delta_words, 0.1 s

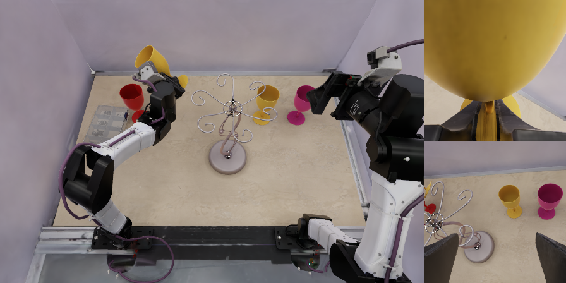R 277 508 418, -22 30 93, 96 25 14, 88. L -136 709 648, -11 10 99, 79 -59 15, 9. Camera 968, 0 87 49, 100 0 0

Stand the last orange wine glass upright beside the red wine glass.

R right 27 down 18 near 20 tipnear 2 ccw 3 tipright 13 open 1 L left 34 down 70 away 6 tipaway 1 ccw 9 tipleft 18 close 9
